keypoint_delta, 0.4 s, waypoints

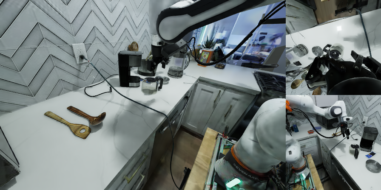R 103 212 601, 14 95 28, -72 30 -63, 88. Camera 411, 3 53 85, 100 -6 0

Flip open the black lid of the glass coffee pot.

R413557573565435508559494571
